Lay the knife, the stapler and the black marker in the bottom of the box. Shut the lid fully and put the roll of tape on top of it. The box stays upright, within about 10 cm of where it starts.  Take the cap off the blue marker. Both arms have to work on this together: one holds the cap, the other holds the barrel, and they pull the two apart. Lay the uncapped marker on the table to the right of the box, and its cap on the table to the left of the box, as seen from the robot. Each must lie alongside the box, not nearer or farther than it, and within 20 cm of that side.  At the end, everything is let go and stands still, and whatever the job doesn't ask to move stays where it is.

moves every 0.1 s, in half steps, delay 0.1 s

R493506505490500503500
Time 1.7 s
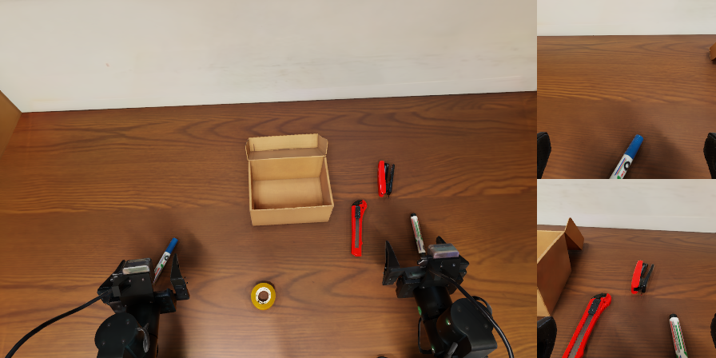C560 R565660306496520598600492506093 L436661298485527595599508514093

R489510511479500506500
R475520528455504514500
R462508543440508521500
R453508556428518524500
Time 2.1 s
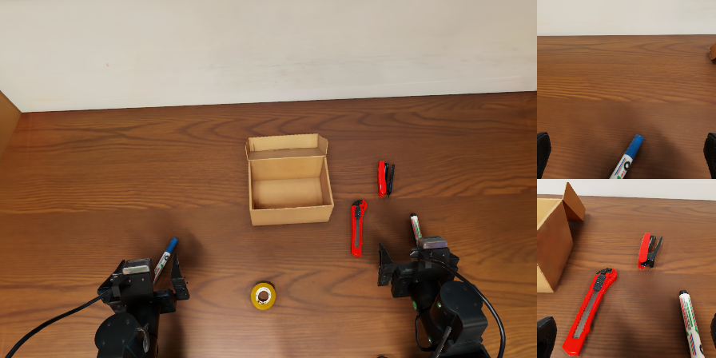C560 R562667308494541591600496508093 L436661298485527595599508514093

R450514562422526521500
R446516569421534513468
R441518575421538505468
R450508568442536501485
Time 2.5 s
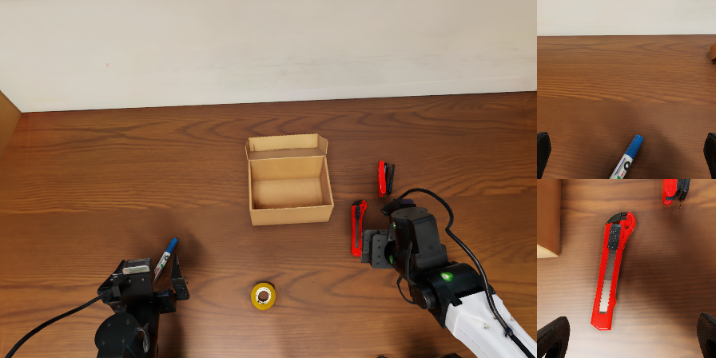C560 R554676315499584554600502499069 L436661298485527595599508514093

R460500561464530499500
R478490540486520499500
R485488529500512500500
R492486517504508498500
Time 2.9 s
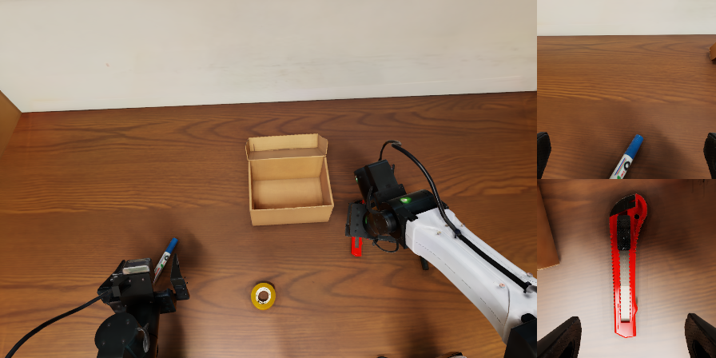C560 R549679321505595531599499487062 L436661298485527595599508514093

R493488513504504498500
R493488515506504499500
R495490516504502498500
R495492512
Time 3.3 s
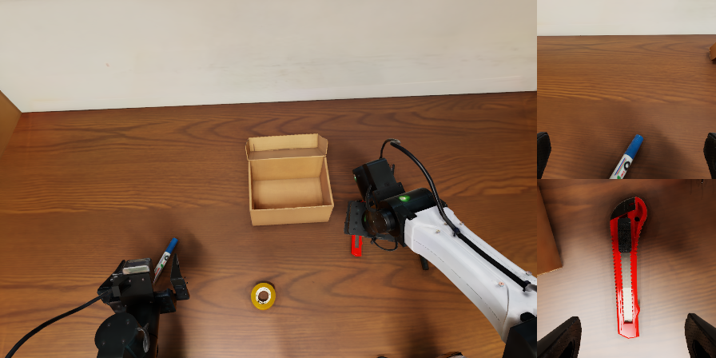C560 R548678322505595532599500484062 L436661298485527595599508514093

R497494508
hold
hold
hold
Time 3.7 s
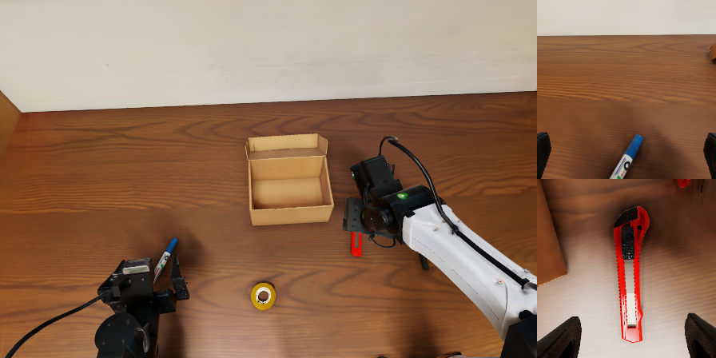C560 R548677323506594533599499484062 L436661298485527595599508514093

hold
R499518506
R499534512
R500564518
R505590512498498498500
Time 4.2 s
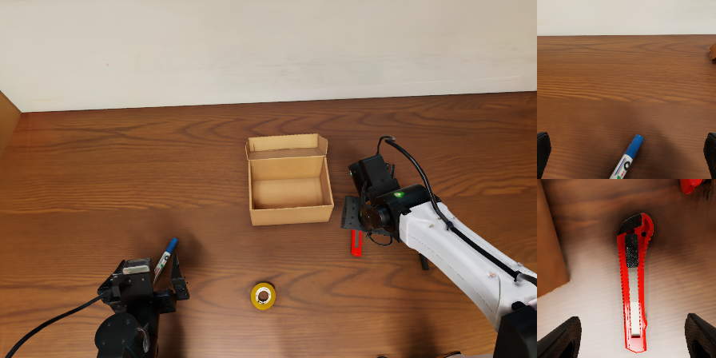C560 R547679326505594535599500484062 L436661298485527595599508514093

R510600499492498497500
R517596487488498495500
R517570487492498497500
R515554487494498497500
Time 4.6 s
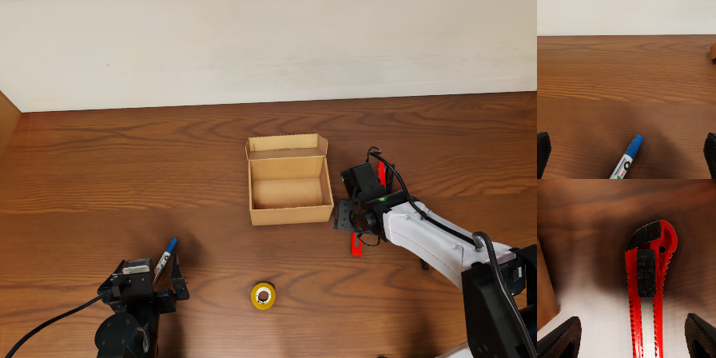C560 R546692330505593536599501484062 L436661298485527595599508514093

R516536483494498497500
R516526481492498497500
R516520481494498497500
R516518483494498497500
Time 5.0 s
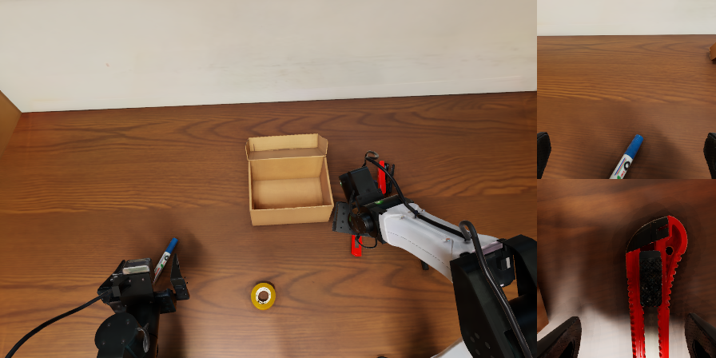C560 R546695330505593535599500485062 L436661298485527595599508514093

R516518483494500497500
R516518483494500497500
R513516487
R509510493
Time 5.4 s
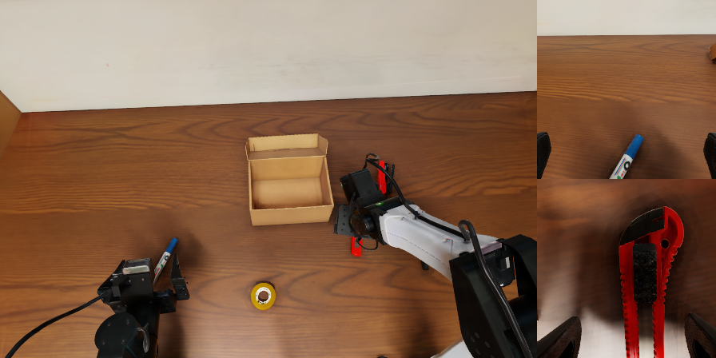C560 R547696329506594534599499485062 L436661298485527595599508514093

R502504496
hold
hold
R500500500500500502460
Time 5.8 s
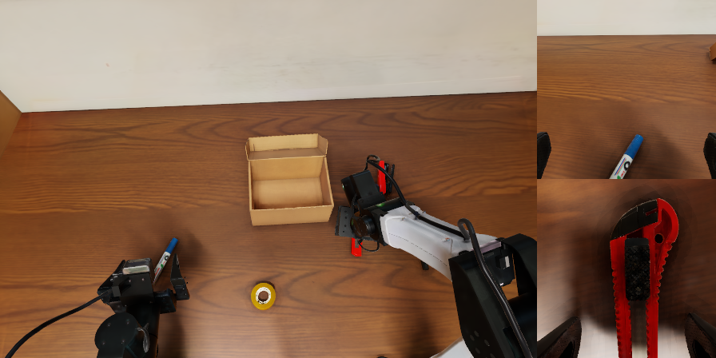C560 R547697328506594533599498485062 L436661298485527595599508514093

R500500500500500502460
R500500498500500502460
R500502498498500500473
R500500498500500500474
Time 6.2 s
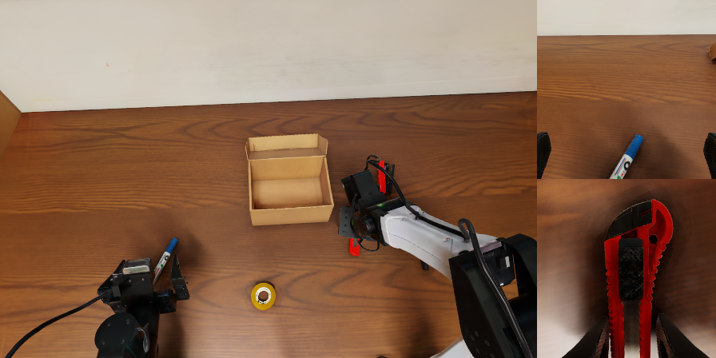C560 R547697328506594533599499485027 L436661298485527595599508514093

R500500498500500500474
R500490498498498500490
R500478498
R504434496498480500490
R506390499498462500490
R505346514504438502490
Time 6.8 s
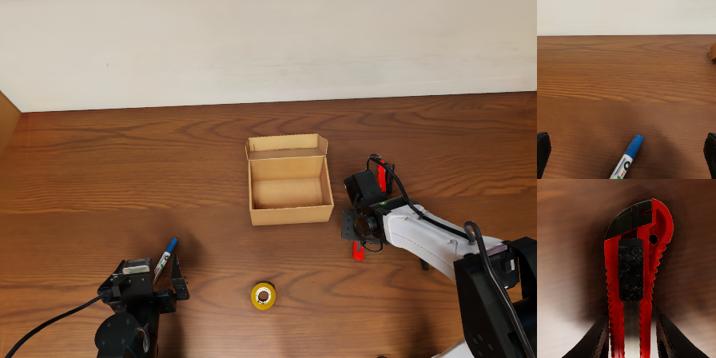C560 R550695323508596526599495489027 L436661298485527595599508514093

R495316536512420505490
R481312538513402507490
R469322537513392507490
R427364550515388507490
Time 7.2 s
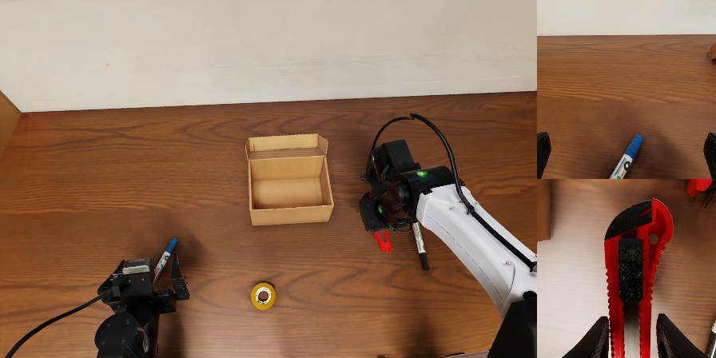C560 R553672323500598520597495524027 L436661298485527595599508514093

R396400563517390508490
R361448572511390507490
R335478570507388507490
R329484569511392509490
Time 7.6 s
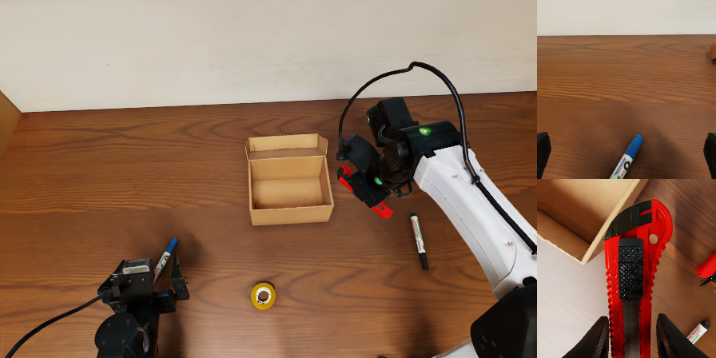C560 R540659333487597520572495569027 L436661298485527595599508514093

R334480564513396511490
R342482560517400514490
R348488557517400518490
R382498538515420515490
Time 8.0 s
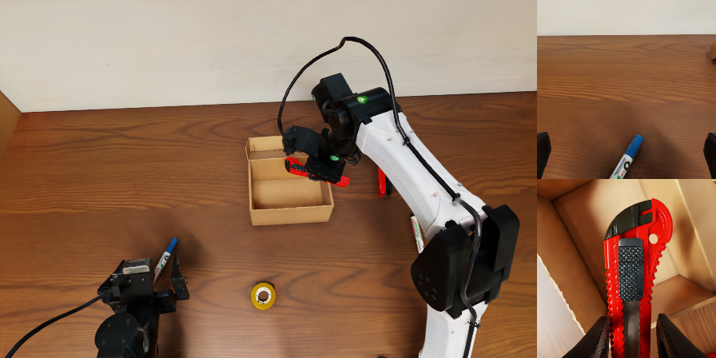C560 R516660345476596512529495596027 L436661298485527595599508514093

R414502522513436515490
R445492505509460511490
R460480500509474511490
R466478495507484511490
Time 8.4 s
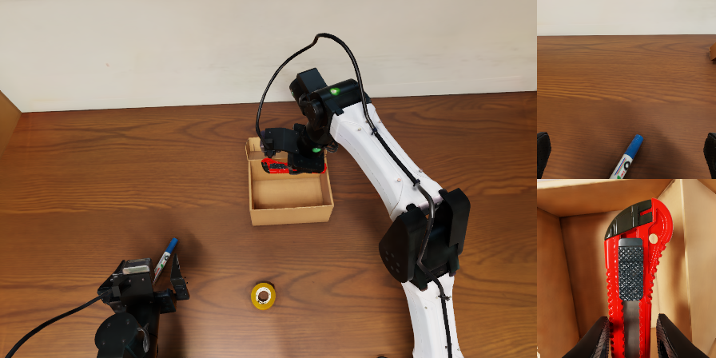C560 R507664350471595508502492600027 L436661298485527595599508514093

R468478493505490510490
R468480493503492508490
R471480491503494508490
R474480494503494508490
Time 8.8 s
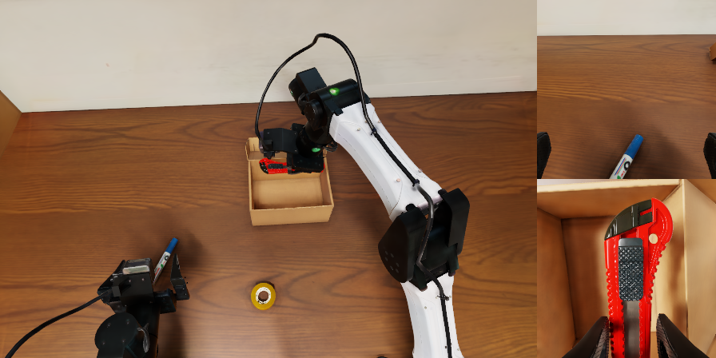C560 R506663350469595508498491600027 L436661298485527595599508514093

R484484499503496506490
R494484503
R498486504
R500490504
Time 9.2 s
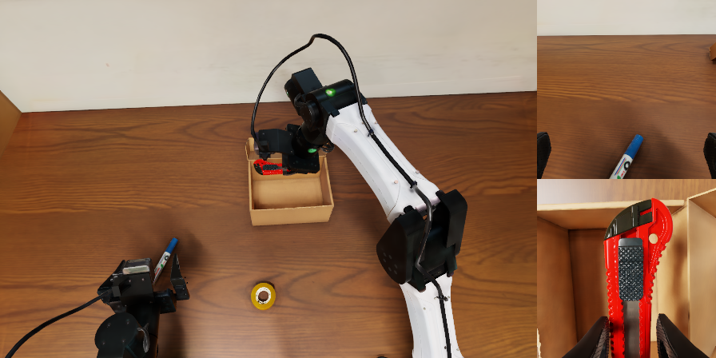C560 R503662349466594507496491600027 L436661298485527595599508514093

R500492502
R500492502
R502492500
R502492500
R502494500
R502494500
R502494500
R502494500
R502494500
R500494500
R500496500
hold
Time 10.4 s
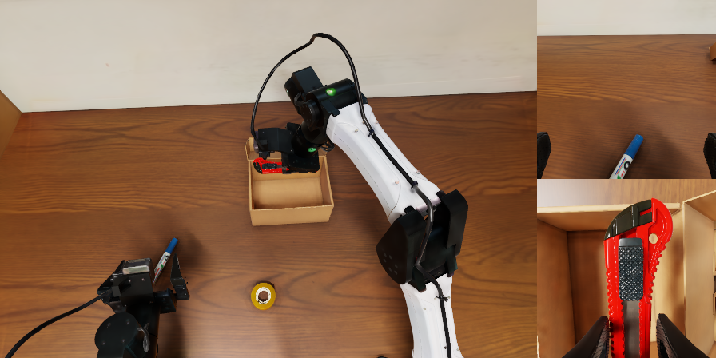C560 R503662349466594508496490599027 L436661298485527595599508514093

hold
hold
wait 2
R502514502504500498490
R504526502508498499490
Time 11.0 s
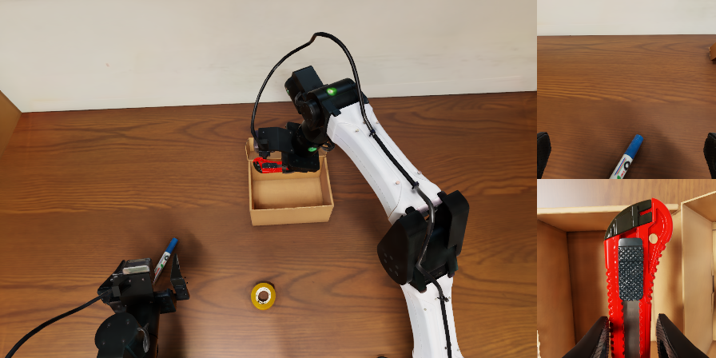C560 R503661350465593510496488599027 L436661298485527595599508514093

R510560497514498497490
R514592497518496496490
R520620496521498492490
R524638496523498490490
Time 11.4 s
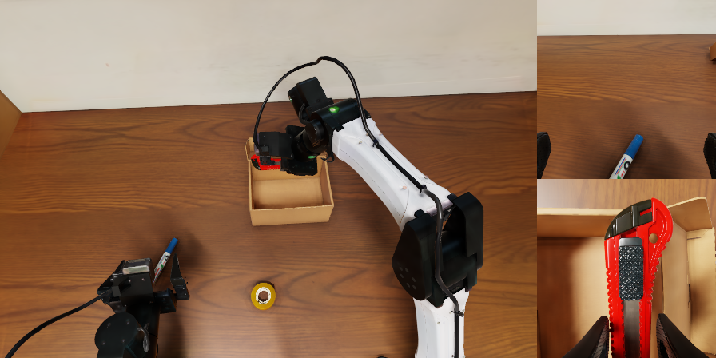C560 R501667354460588524497472596027 L436661298485527595599508514093

R525632492517500487490
R525620488511500487490
R521594488505502488490
R517582485499502490490
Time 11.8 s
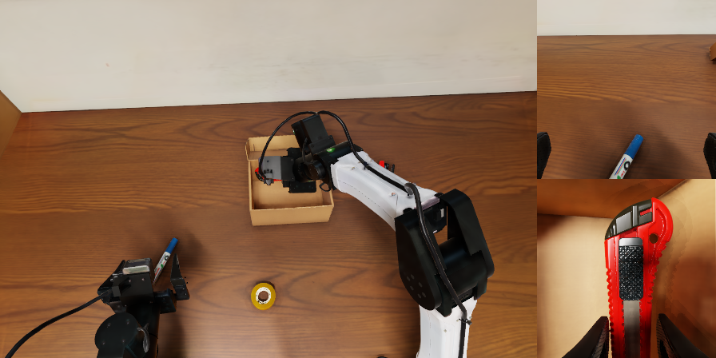C560 R503683356460584537496458591027 L436661298485527595599508514093

R516570483493502489490
R514568481491500489490
R514564481489500491490
R514564479489500491490
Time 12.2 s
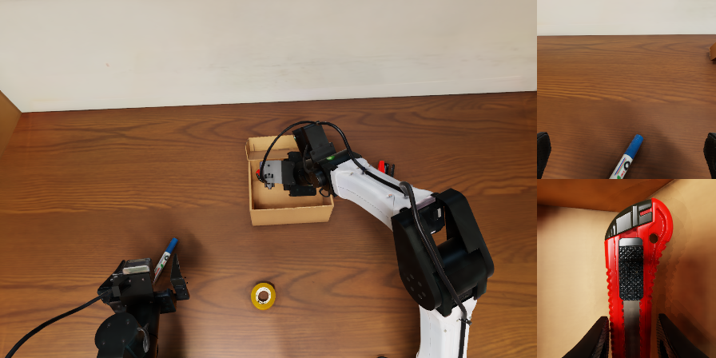C560 R503685357460583540496455589027 L436661298485527595599508514093

R514564479489502491490
R514564477487502491490
R514562479487502491490
R514560479487502491490
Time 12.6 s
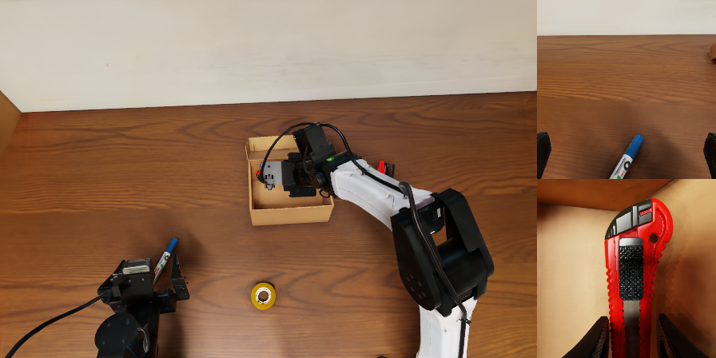C560 R503686356460583540496455589027 L436661298485527595599508514093

R512556481489502491490
R509542487491500493490
R505522492496500496490
hold
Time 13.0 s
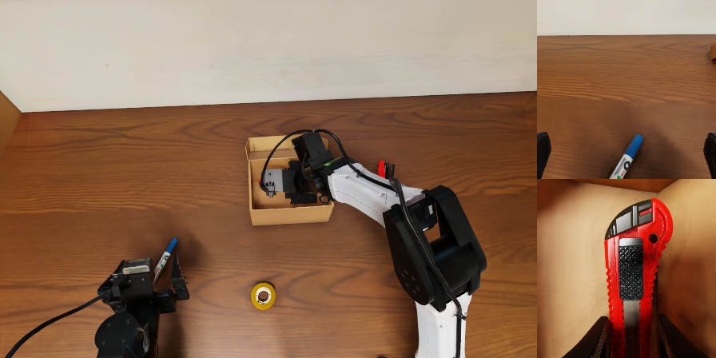C560 R505693354464586536495459591027 L436661298485527595599508514093

hold
hold
hold
R498496502
hold
R498496502
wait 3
R500496502500500500514
R500496502500500500509
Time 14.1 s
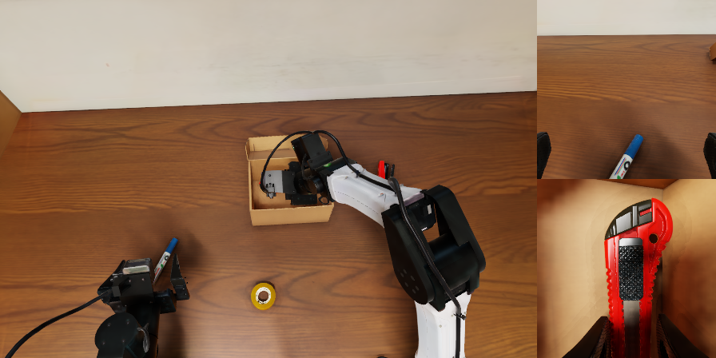C560 R505694354464586536494460591028 L436661298485527595599508514093

R500496502500500500507
hold
R500496502
R498496504
